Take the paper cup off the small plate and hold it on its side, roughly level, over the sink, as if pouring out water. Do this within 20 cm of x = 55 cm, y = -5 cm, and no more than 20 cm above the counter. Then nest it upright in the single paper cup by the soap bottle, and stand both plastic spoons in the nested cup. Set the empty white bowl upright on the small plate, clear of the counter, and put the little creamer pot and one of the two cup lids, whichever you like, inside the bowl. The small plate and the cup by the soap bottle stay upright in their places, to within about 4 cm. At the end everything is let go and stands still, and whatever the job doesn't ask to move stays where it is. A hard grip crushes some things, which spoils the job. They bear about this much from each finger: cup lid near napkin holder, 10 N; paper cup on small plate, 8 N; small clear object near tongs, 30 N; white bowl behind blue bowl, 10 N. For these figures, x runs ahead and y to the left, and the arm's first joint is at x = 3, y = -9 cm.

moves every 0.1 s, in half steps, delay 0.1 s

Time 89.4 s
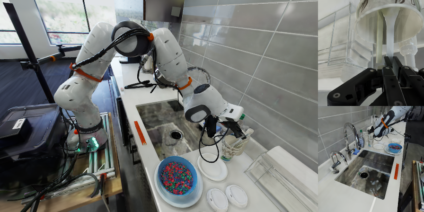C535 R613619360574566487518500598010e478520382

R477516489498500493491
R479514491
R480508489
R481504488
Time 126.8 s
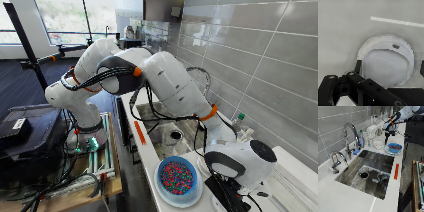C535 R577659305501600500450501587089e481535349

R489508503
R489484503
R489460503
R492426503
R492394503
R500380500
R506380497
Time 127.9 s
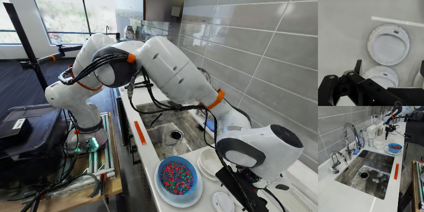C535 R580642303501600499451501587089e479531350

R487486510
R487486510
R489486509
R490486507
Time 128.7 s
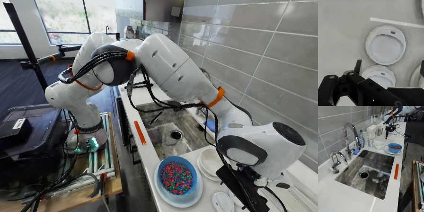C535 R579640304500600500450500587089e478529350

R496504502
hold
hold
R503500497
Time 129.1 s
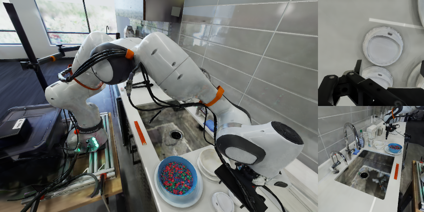C535 R578641305499600500450499586089e478529350

R504500498
R506500497
R504500498
R504500498
R504500498
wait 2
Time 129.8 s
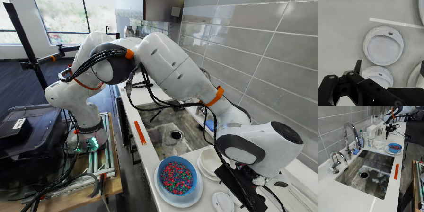C535 R578641305500600500450500586089e478529350

hold
R498524496
R497546494
R497568494
R498580493
R500580492
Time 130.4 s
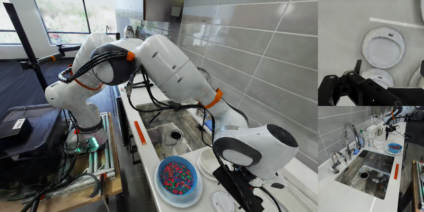C535 R578645305500600500450500586089e478530350

R503560491
R504548490
R505538491
R507534490
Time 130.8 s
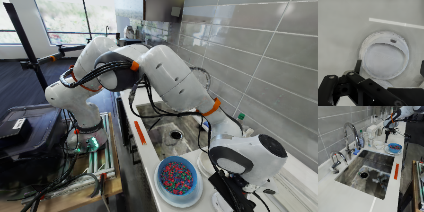C535 R577653305500600500450499587089e480533349

R507534490
R507534490
R507532490
R508532489
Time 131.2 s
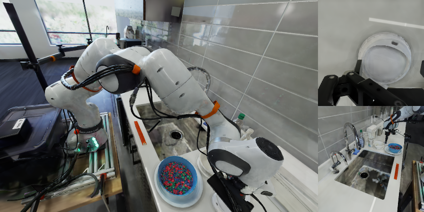C535 R577657305500600501450499587089e481535349

R508532489
R508526489
R510520487
R510514487
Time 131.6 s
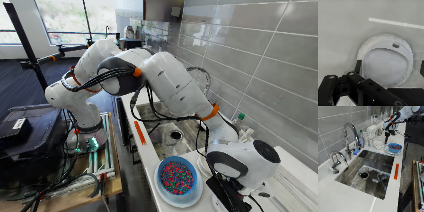C535 R576659305500600501450499587089e481536348

R510512487
R510512487
R510512487
R508512489
R507510493
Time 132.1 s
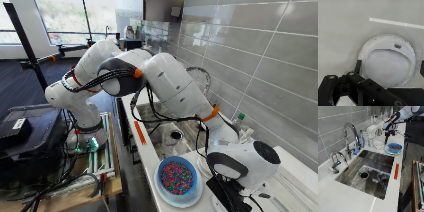C535 R577660305500600500450500587089e482537348

R506506497
R504502498
hold
R499496501
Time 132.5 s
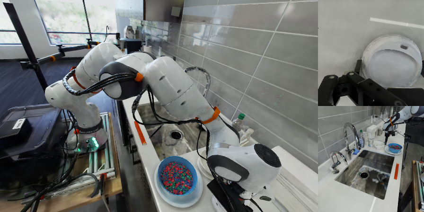C535 R578661304500600500450500587089e482539348

R497496503
R494496503
R494496503
R494496503
R494496503
R496496502
R497496503
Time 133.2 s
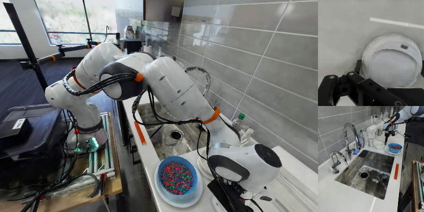C535 R578661304500600500450500587089e483539348

R497496503
R499496501
R499496501
R497496500
R497496500
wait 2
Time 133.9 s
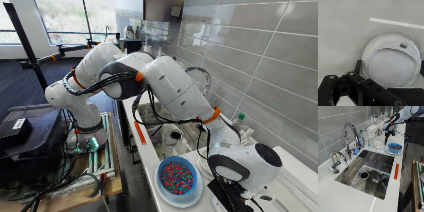C535 R578661304500600500450500587089e482539348

hold
hold
R497502500500500500467
R497504500500500500467
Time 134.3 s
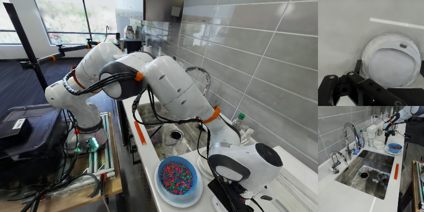C535 R578660304500600500450500586088e482539348

R497502500500500500469
R497502500500500500475
R496466502500500500475
R497432500500500500475
R497388500
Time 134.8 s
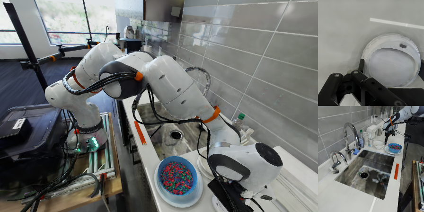C535 R578659304500600500450500586081e481537348

R499358501
R494386503
R493428504
R492474506
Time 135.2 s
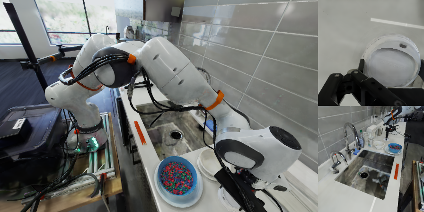C535 R578642303500600499450501586080e479530350

R494504506
R497514503
R503510500
R507504498
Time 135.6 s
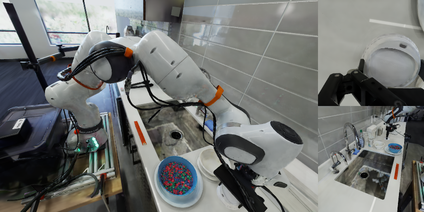C535 R576641304499600500450499586080e477528350

R511502497
R511502497
R511502497
R510502498
R508502497
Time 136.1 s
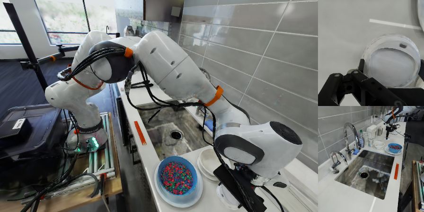C535 R577640304499600500450500586080e477528350

R507502498
R506502500
R506502500
R504500501
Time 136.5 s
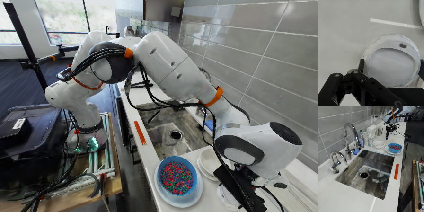C535 R577641304500600500450500586080e477528350

R504500501
hold
hold
hold
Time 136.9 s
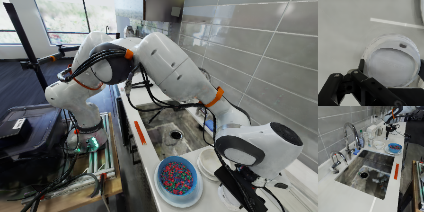C535 R578641304500600500450500586080e478529350

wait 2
R498498523
R498498545
R499498571
R494496591
R491494602
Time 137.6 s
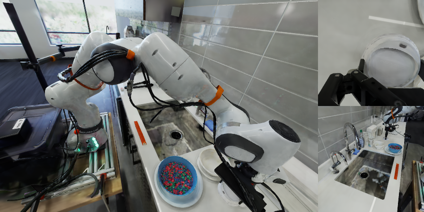C535 R580641309500600501448499586080e478528351

R484488606497502500490
R478484604
R475482601
R472482598496502502490
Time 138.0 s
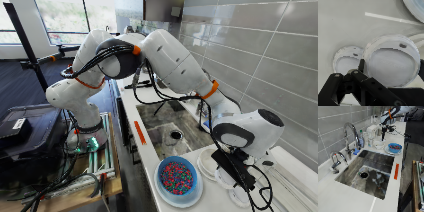C535 R582642326501600502447499585080e478526357

R471484597
R472496593
R472510587494502500490
R472532559494504500490
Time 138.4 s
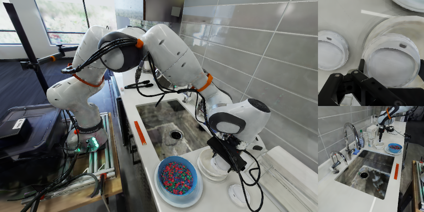C535 R582642340500600503447498585080e478523362

R471546533493504502490
R473548510493504502490
R477538498493504502490
R484534493493502502490
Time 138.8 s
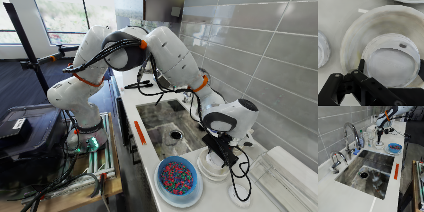C535 R580648346500600503447497585080e479523363

R486530492493502502490
R489528492492502500490
R490526490493502499490
R490524490492502500490
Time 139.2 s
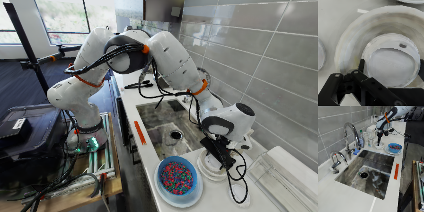C535 R580652346500600503447497585080e480525363

R487522490492502500490
R487522490493502502490
R490520490492502500490
R490514490492502500490
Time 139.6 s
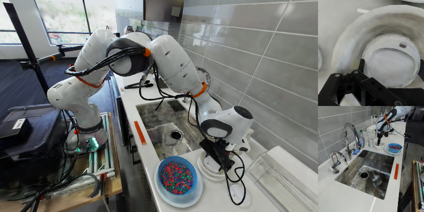C535 R580655346500600504447497585080e481526363

R490508490492502500490
R490504490492502500490
R490500490492502500490
R490500490492502500490
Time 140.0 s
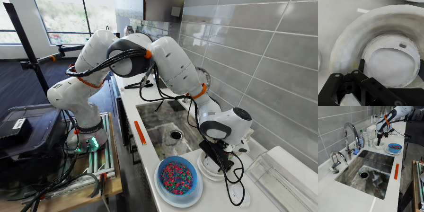C535 R580657346500600504447497585080e481527363

R490500490493502502490
R489500492493502502490
R490500496
R492498500
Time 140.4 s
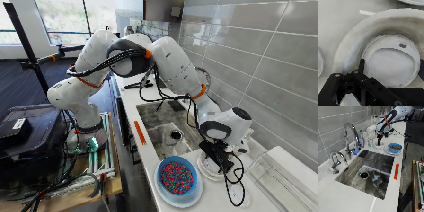C535 R579657344500600501448499585080e481527363

R494496503
R496494502
R497492500
R496492499
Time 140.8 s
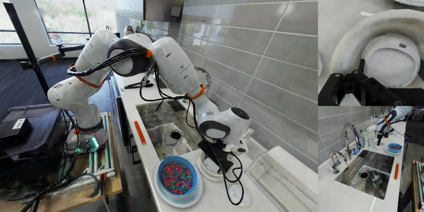C535 R579657345500600500448500586080e481527364

R496494499
R497498500
hold
hold
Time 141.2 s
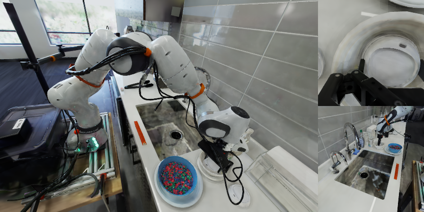C535 R578656344500600500448500586080e481526364

hold
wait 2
R501500501500500500514
R501500501500500500509
R501454501500500500509
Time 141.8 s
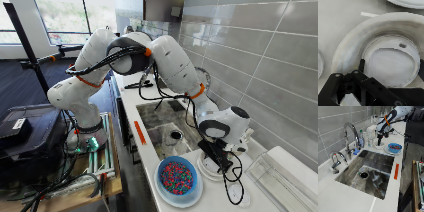C535 R578657344500600500448500586083e481526364

R501408501
R483378520501496501500
R463362542500492503500
R441398565500488503500
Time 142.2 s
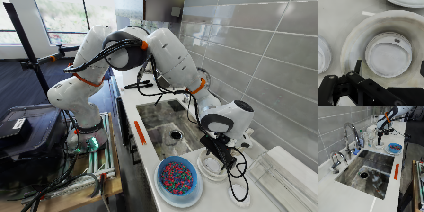C535 R579647345501600499448501585089e478522365

R423440578500486506500
R413476585500484506500
R426496565499486504500
R433500561497486503500
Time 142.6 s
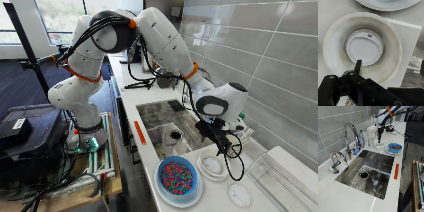C535 R570636357498600499442500582089e469511370

R436498561497486500500
R434496567497486500500
R446492556497488500500
R443490559497488500500
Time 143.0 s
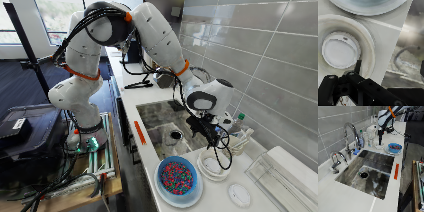C535 R561637365497600498437499577089e464507373

R443488562496488499500
R438490568497488497500
R449490556497490497500
R446490559499490499500
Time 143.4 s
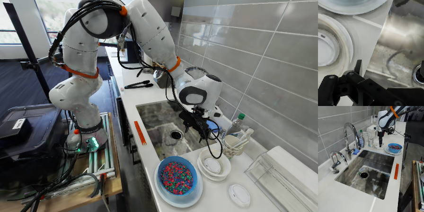C535 R553637375496600497432500573089e459503376

R445490561497490500500
R439490566496488499500
R452492556497490497500
R449490559497490497500
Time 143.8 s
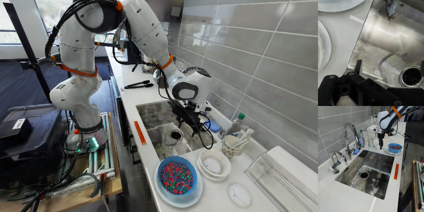C535 R545637384495600495428499569089e454500379

R446490562497488497500
R441490568497488497500
R453490555497490497500
R450488558497490497500
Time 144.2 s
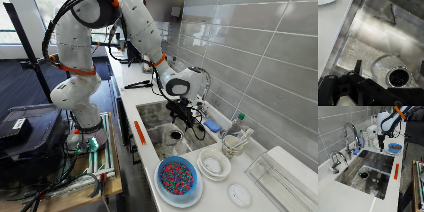C535 R538637392495600494424500566089e449498382

R449488559497488497500
R444490568497488497500
R455490556497490497500
R453490558499490499500
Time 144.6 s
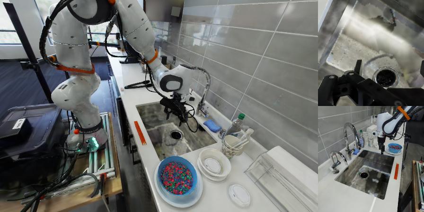C535 R530637401494600493421500561089e445496384

R450490561499488499500
R445490566499488499500
R456490558500490497500
R452490562500490497500
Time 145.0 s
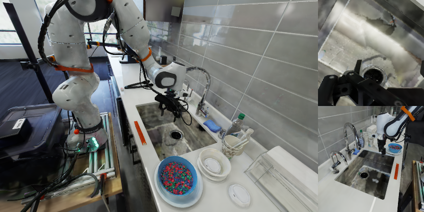C535 R521637410494599491416500555089e440495387

R451490566500490497500
R444490573503490497500
R455490562503492497500
R452490565504492498500
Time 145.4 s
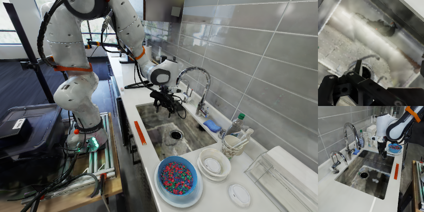C535 R513637419494599490413500549089e436494389

R449490568504492498500
R444492576504492498500
R453492566506494497500
R451492569506492497500
